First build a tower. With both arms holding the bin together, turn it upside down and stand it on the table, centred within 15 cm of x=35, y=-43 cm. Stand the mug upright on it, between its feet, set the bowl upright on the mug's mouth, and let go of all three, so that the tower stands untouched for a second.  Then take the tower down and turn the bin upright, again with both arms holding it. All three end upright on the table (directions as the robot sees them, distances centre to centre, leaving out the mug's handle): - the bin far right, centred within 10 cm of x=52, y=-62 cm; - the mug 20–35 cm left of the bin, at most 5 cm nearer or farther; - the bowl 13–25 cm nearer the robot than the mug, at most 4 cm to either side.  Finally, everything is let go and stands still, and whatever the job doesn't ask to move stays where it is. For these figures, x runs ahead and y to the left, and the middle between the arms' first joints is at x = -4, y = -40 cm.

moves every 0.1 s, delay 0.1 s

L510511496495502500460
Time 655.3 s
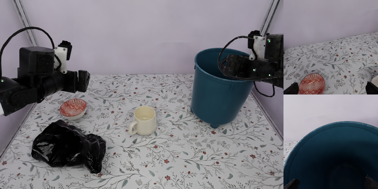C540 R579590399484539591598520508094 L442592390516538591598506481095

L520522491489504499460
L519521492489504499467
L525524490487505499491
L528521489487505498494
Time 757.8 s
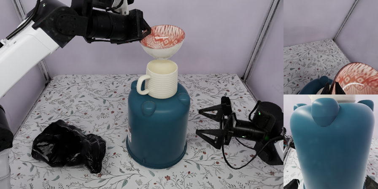C540 R544620361405504531531501595094 L501552384564537567576462448009

L461496505497508500493
L460504510495511502493
L473507508496509502493
L478516508496510502493
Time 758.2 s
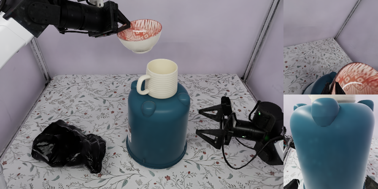C540 R544620361405504531531501595094 L487549388567538564574460446009

L480521506496511502493
L476524508496512502493
L479511509499509499493
L482512509501509498493
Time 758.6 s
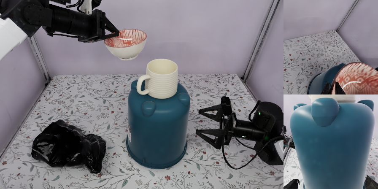C540 R544620361405504531531501595094 L478557392569546557573459445009

L487517506502510498493
L485524506501511499493
L489516507502509498493
L489518509503508498493
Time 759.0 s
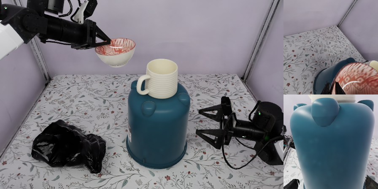C540 R544620361405504531531501595094 L471566395571548552570458442009

L491522507503509498493
L489529507502509498493
L491520505502508498493
L492521506503507498493
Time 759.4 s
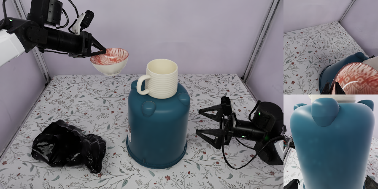C540 R544620361405504531531501595094 L466576398573549548568458440009

L494523505504508498493
L493532505503509499493
L494525505502507499493
L495526505502507499493
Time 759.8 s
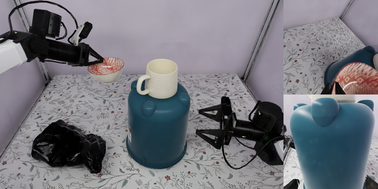C540 R544620361405504531531501595094 L462586400574550546566459437009

L497529505502508498493
L496540505501508499493
L497533505500507499493
L499534505500507499493
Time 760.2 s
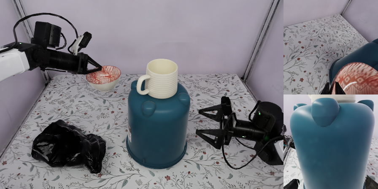C540 R544620361405504531531501595094 L459595401575550544564460435009

L501538506500508499493
L500552507499508499493
L500548506497506500493
L501549506497506500493
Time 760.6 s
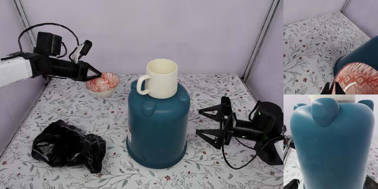C540 R544620361405504531531501595094 L458604402576549542562463431009

L502546505498507499493
L503550505499508499493
L502545504497507499493
L503548503497507500493
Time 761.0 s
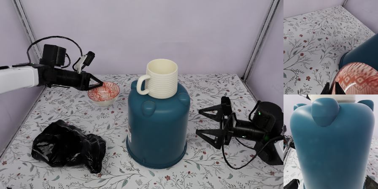C540 R544620361405504531531501595094 L457615404577550540561464429009

L504547501498507499493
L505551500498508499493
L505558499497508500493
L505556499497507500493
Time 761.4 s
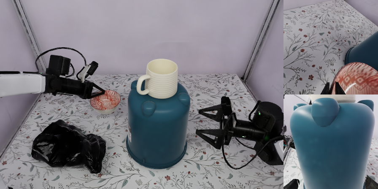C540 R544620361405504531531501595094 L458627405577551537559466427009

L505547498498506499493
L504539496498505498493
L505533496497505497493
L505530496497504497493
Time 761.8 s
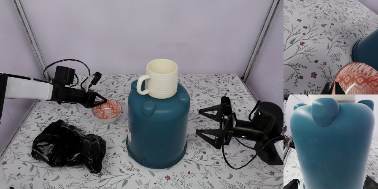C540 R544620361405504531531501595094 L458638406577553536557467425009

L504529495496504497493
L504526493495504498493
L504524492495504498493
L504524492494504498493
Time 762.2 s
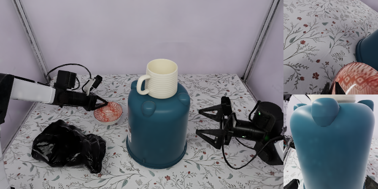C540 R544620361405504531531501595094 L458642407577552537557468424008

L503525491494504498493
L503528491493504498493
L503528490493504498493
L503524490493504498493
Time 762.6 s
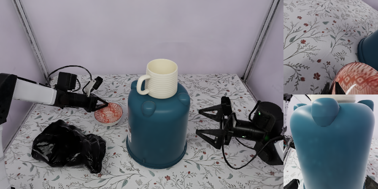C540 R544620361405504531531501595094 L459645407577551537557469424008

L503521490494504498493
L503518490494504498493
L503517490494504498493
L503518489493503498493
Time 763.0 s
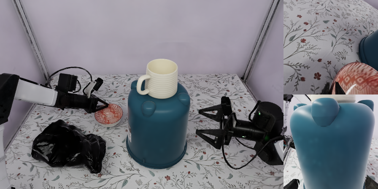C540 R544620361405504531531501595094 L459646408578551537557469424008

L503518489493503498493
L502517490493503498493
L502511493495502499493
L501503496497501499493
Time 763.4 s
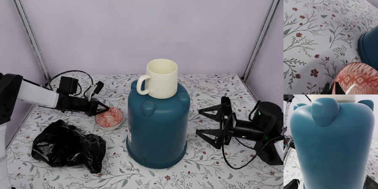C540 R544620361405504531531501595094 L459650406579552533555465424008

L500499498
L500499499
hold
hold
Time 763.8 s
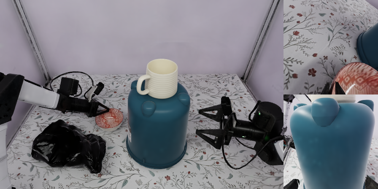C540 R544620361405504531531501595094 L459650405580552532553464424008

L499499499499500500525
L499499500500500500525
L499499500500500500521
L498500502
L498500502
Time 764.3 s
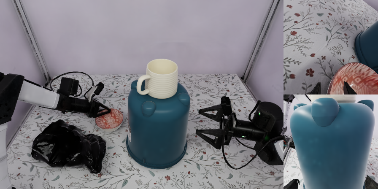C540 R544620361405504531531501595094 L460650404581551530552463423032

L498500502
L503485504503498494500
L509469506506498486500
L510453506510499483500
L509440505513500483500
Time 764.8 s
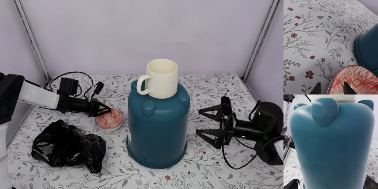C540 R544620361405504531531501595094 L461648405582547532552461424032

L507426497516501490500
L504419488517500496500
L508422473514500502500
L511432462510498506500
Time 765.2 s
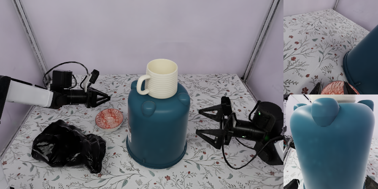C540 R544620361405504531531501595094 L462628404586533538548467419032

L518447455505497509500
L520460453502496511500
L518465456500495512500
L515466459500493513500
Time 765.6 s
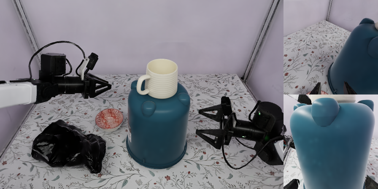C540 R544620361405504531531501595094 L468605390586532539548477415032

L515459462501493513500
L515452463502492512500
L514450463502492511500
L513454463501491512500
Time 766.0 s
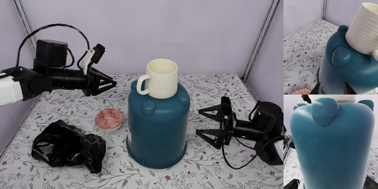C540 R544620361405504531531501595094 L476590376583539541550484415032

L513458465500491512500
L513460466500491512500
L513468471499490513500
L514477476498490515500
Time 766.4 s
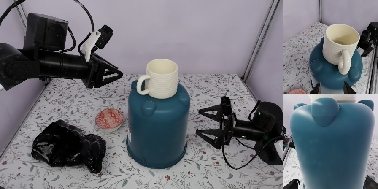C540 R544620361405504531531501595094 L483571361580542543551491414032

L512500490496490516500
L508518502495490516500
L502528508495491515500
L502522509497492512500
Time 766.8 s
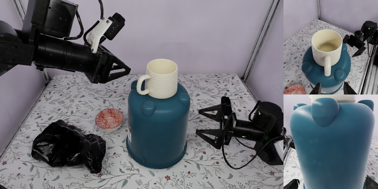C540 R544620361405504531531501595094 L488566355574551544554495416032

L506513506499494509500
L508508504500495507500
L508506504501496506500
L506506505501496504500
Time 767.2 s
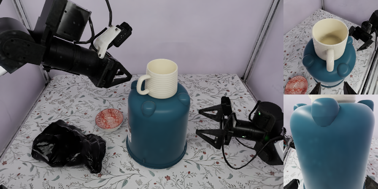C540 R544620361405504531531501595094 L489570355567559544556497417032

L504504506501496503500
L503502506502496502500
L504501506502497501500
L504500506502497501500
